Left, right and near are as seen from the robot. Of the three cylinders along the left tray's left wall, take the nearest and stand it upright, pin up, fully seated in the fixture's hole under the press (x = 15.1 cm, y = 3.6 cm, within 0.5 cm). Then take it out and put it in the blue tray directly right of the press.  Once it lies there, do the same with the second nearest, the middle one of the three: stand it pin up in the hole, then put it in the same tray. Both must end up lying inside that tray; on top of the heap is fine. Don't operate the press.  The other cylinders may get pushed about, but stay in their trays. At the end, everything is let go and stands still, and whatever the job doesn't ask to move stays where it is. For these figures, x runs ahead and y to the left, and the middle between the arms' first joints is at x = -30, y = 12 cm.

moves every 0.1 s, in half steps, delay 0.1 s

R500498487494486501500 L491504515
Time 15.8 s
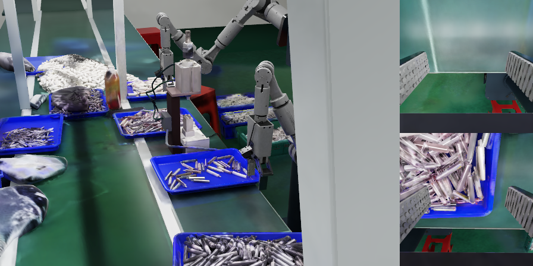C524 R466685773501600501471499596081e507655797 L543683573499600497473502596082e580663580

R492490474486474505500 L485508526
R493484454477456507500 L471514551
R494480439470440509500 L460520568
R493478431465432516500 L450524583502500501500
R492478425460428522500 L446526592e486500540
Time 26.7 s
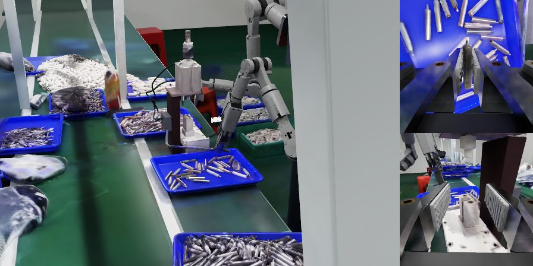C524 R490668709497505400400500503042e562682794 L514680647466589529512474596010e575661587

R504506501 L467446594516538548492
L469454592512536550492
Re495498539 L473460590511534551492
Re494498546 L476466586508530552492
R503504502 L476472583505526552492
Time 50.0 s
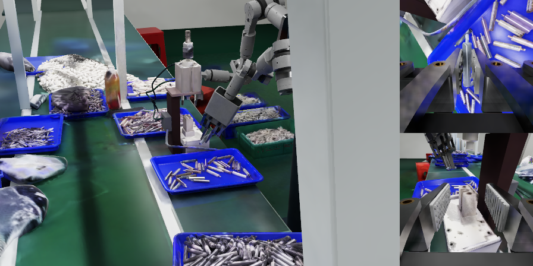C524 R491669710498509400400499502042e556677821 L505677651458584536584550481010e556585555

R501496488486502495500e520512465 L500484546533468500491
R501498496 L498484544531470499491
L501486544532472497491
L500488543532472497491e520600498
L500490543534474496491e523608503
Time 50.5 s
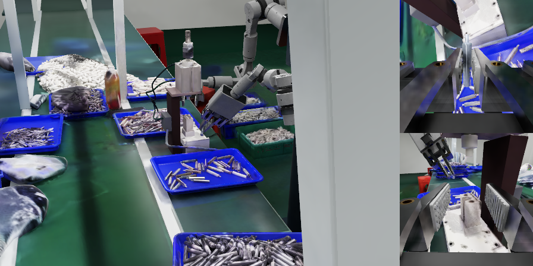C524 R491669709498505400400501502042e559679816 L504673662448573545585550517010e559604553

L500490543536474495491
L498490539536474495491
L502492540535476494491
L500492538536478493491
L499490540536478493491e543602529
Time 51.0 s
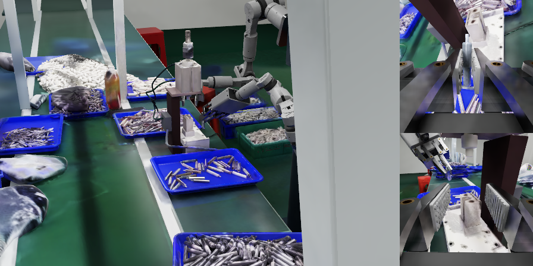C524 R491669709498505400400500502042e559679816 L503668674439557555578532554010e568632557

L499490537536478493491e550604534
L502490540539480492491
L498490539539482492491
L496492540539484492491
L484500541534490499491
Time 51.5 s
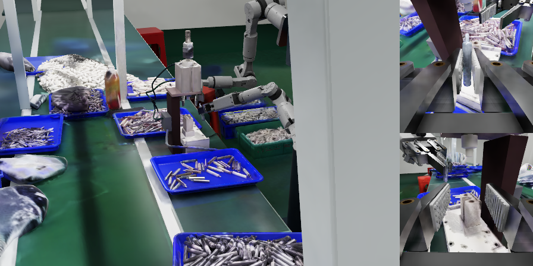C524 R491669709498505400400500502042e559679816 L502665683432542560569507572010e578652566

L471506543529492505491e563576556
L467512535519494508491e549560554
L474514530512498507491
L483510515505500504491
L496504505
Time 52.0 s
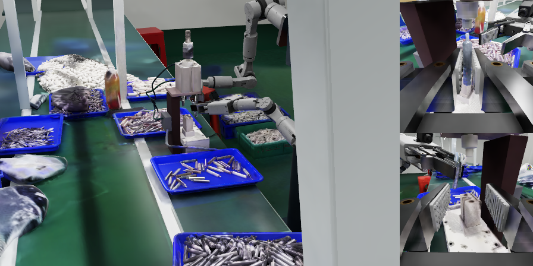C524 R491669709498505400400500502042e559679816 L494667691428528564566499575010e588664576

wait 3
L495500504
L489498507
L482498514500500503491
L476500522502500504491
L478502521
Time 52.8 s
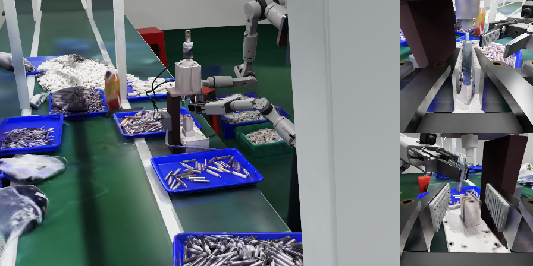C524 R491669709498505400400500502042e559679816 L491667694428526564566500575010e587665579

L483500515502500501491
L491502508
L495508504
L499506502
hold
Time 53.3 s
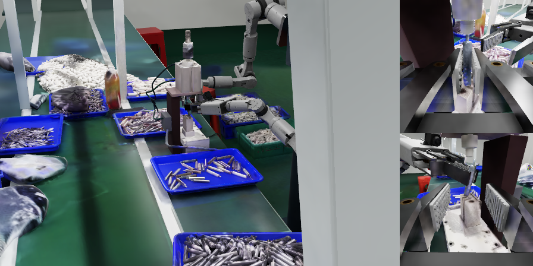C524 R491669709498505400400500502042e559679816 L489668696428526564566500575010e586666582

hold
hold
L499506502503500502507
L498512503
L497514500502500501500
L496506502
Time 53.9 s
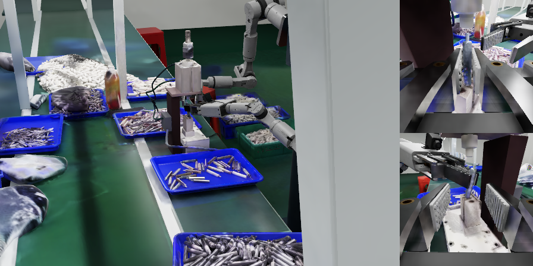C524 R491669709498505400400500502042e559679816 L489668697428523565567500574010e589668584

L496506502503500502500
L499504502505500506500
L501508498508498509500
L502508497511498511500
L505514494513500513500
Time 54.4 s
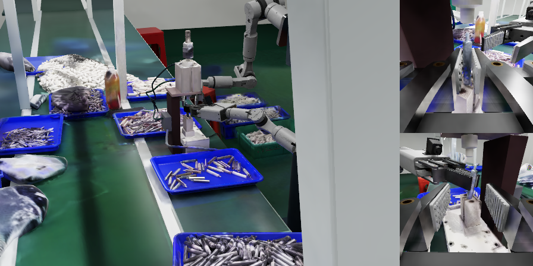C524 R491669709498505400400500502042e559679816 L488669697426511566567500575010e600674591

L506514492515500514500
L503518492513498513500
L502520494511498509500
L501512496506498502500
L500504497
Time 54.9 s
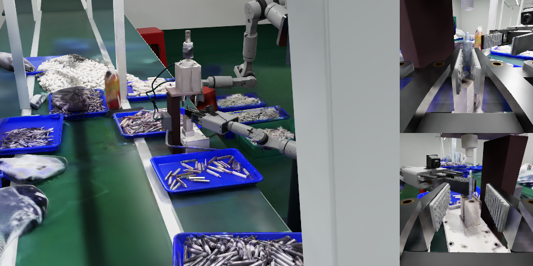C524 R491669709498505400400500502042e559679816 L489671696425499566566499575010e613679601

hold
hold
L500500500500500500519
L500500500500500500519
L500500500500500500515
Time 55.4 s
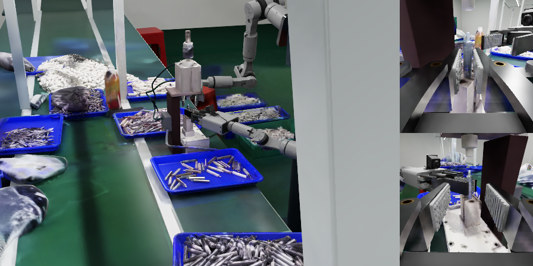C524 R491669709498505400400500502042e559679816 L489672696425499566566499575025e614679602

hold
hold
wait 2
L513498490
L524498478
L538500464
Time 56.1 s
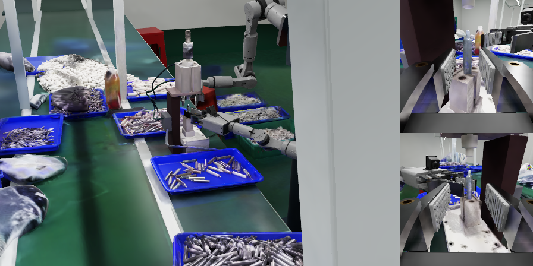C524 R491669709498505400400500502042e559679816 L491672693425499566566499575028e616679600

L548498454
L541500464
L531502473
L515502487
L504502495
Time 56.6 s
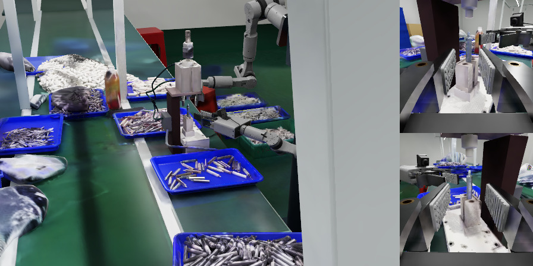C524 R491669709498505400400500502042e559679816 L500671685425499566566499575028e624679592

hold
hold
R498502483501500498486
R495502464500500500486
R495502448500500500489
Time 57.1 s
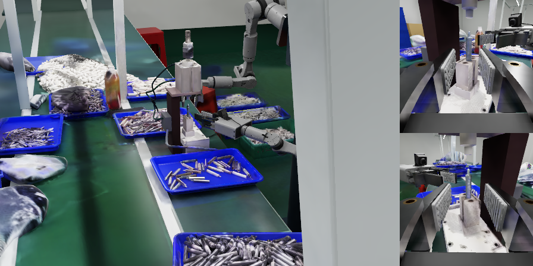C524 R490669704497506400400500503025e558679813 L500671685425499566566499575028e625679592

R497504439
R498502448
R498500458
R499500479
R501498493
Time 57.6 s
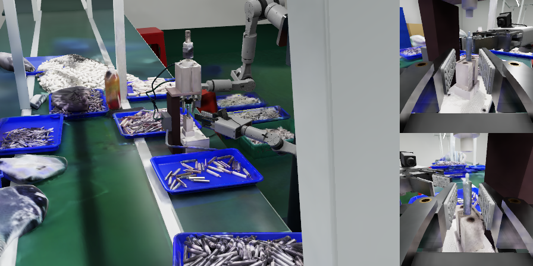C524 R490670694498506400400501502026e556680807 L500671685425499566566499575028e625679592

hold
hold
R500500500500500500474
R500500500500500500474
R500500500500500500483
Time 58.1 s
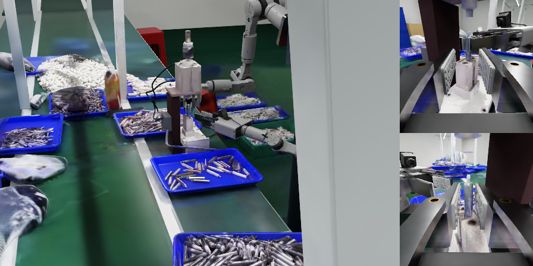C524 R489670694497506400400500503004e556680806 L500671685425499566566499575028e625679592

hold
R500500500500500500491
R500500500500500500491
R500500500500500500491
R500494500
R500486500
R500482500
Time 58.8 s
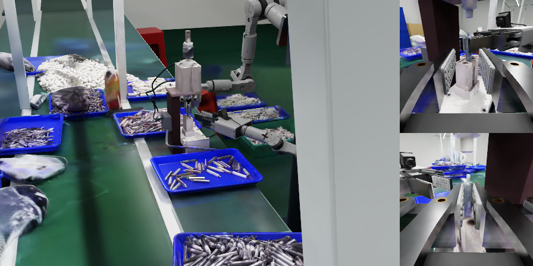C524 R490668694497506400400501503010e556680806 L500671685425499566566499575028e625679592

R500478500
R500484500
R500490500
R500496523
R501500544
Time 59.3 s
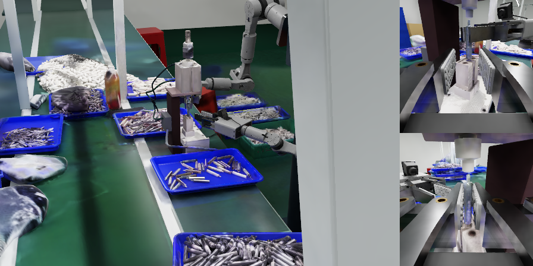C524 R490665697498505400400501502010e552678812 L500671685425499566566499575028e625679592

R492510572518496504491
R485518595535494504491
R469524598554490509491
R464532591568486510491
R460528588573484511491
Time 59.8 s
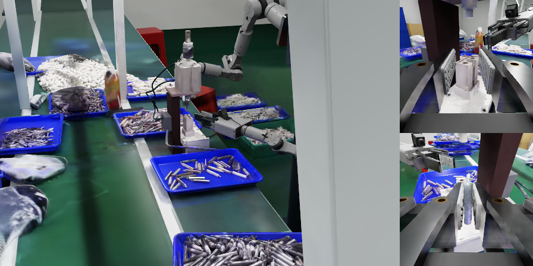C524 R485671718504541409400499495010e537667827 L500671685425499566566499575028e625679592

R460526588573482511491e356388532
R459528582570480514491e369390502
R461532576569478516491
R470544565569474518491
R474554553567472522491
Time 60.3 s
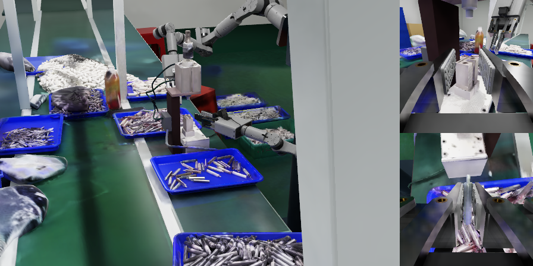C524 R477682740510590457404497472010e505643829 L500671685425499566566499575028e625679592

R483558535557470521491
R489558524552468521491
R496544515539476512491
R498528506525484507491
R498514503512492504491
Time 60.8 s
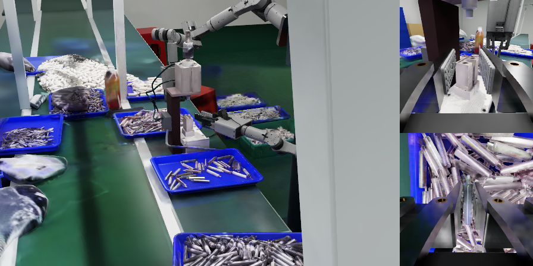C524 R474696748501600500414501450010e494633815 L500671685425499566566499575028e625679592

R501502496
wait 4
R500502500
R500504500
R500506500
R500506500
R500504500
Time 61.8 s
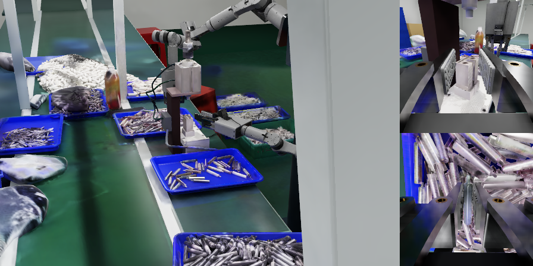C524 R474696747500600500414500449010e494633813 L500671685425499566566499575028e625679592

R500504500
R500506500
R500506500
R500506500
R500506500
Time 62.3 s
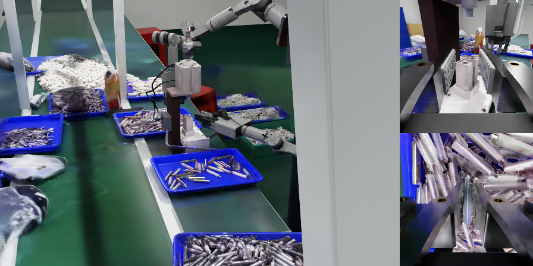C524 R474697747500600500414500449010e494634814 L500671685425499566566499575028e625679592

R502506501
R500500500
R500500500
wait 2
R500500500500500500514
R500500500500500500513
R502482501500500500512
R500464500500500500505
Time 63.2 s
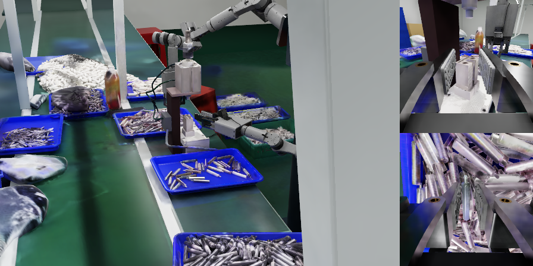C524 R474697747501600501414501449020e493633813 L500671685425499566566499575028e625679592

R498444499
R497430498
R497440498
R497456498
R498478499
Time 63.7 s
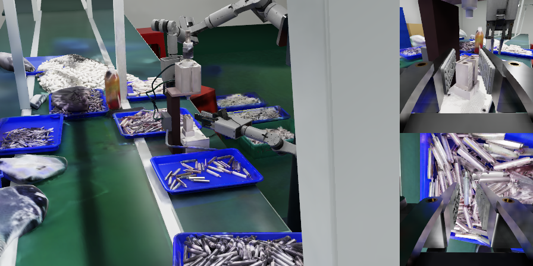C524 R474683747501600501414501449020e491628812 L500671685425499566566499575028e625679592

R498494499
hold
hold
hold
hold
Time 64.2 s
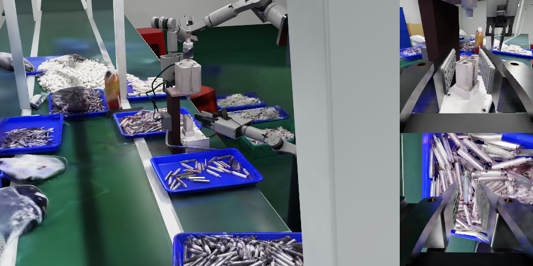C524 R474682747501600500414501449020e490627812 L500671685425499566566499575028e625679592

hold
hold
hold
hold
hold
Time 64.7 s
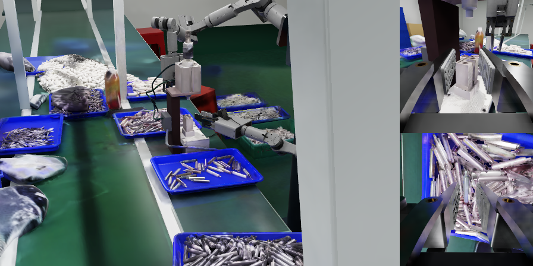C524 R474682747501600500414501449020e490627812 L500671685425499566566499575028e625679592

hold
hold
hold
hold
hold
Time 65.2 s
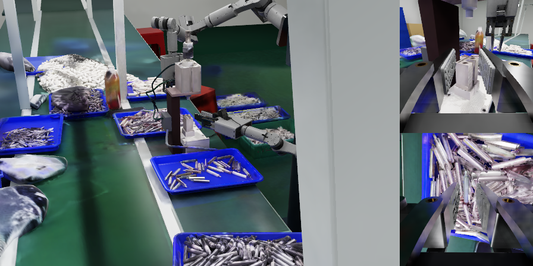C524 R474682747501600500414501449020e490627812 L500671685425499566566499575028e625679592

done
